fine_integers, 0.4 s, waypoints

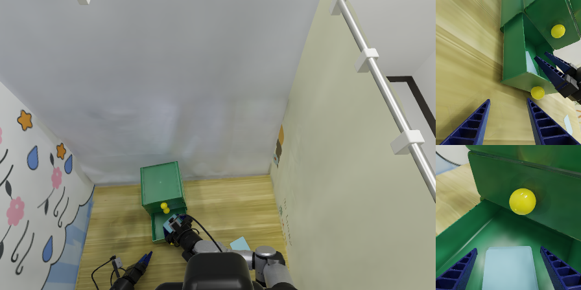R 377 195 62, 64 62 -45, 70 -72 0, 85. L 230 297 51, 82 -36 -44, 12 -65 75, 51. Camera 67 -22 1368, 49 -2 -87, -3 -100 0
37686,19478,6217,-22063,-8953,-13574,8522,23011,29687,5125,21128,6355,10511,5123

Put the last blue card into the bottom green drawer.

37147,18313,13661,-22346,-8662,-13677,8450,23012,29692,5124,21124,6353,10510,5214
